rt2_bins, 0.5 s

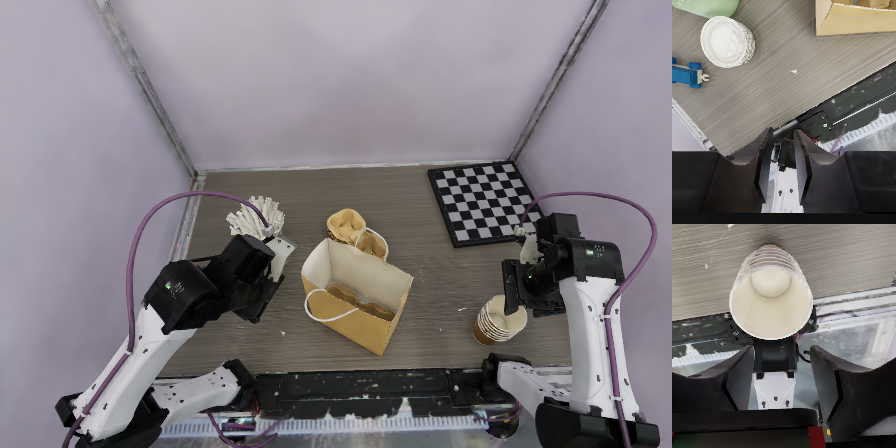R 119 -331 216, 18 -6 -98, -11 -99 4, 54. L 130 216 281, 45 -19 -87, -56 -82 -11, 22. Camera -138 49 940, 56 1 -83, -2 -100 -3

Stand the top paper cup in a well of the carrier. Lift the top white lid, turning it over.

0 128 128 128 128 128 128 94 140 141 111 122 147 199 207
